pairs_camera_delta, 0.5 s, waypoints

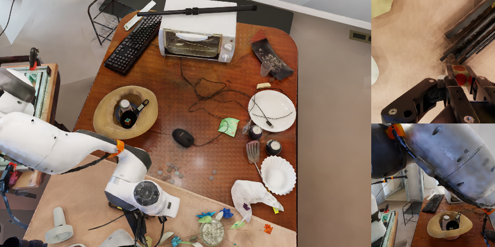R -110 337 1015, 0 43 90, -50 -79 37, 19. Camera 1078, 0 -43 -90

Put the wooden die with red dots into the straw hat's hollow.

position x=-19 y=-86 z=-69 rotation rx=-0.1 ry=-0.2 rz=-0.2 grip=-19
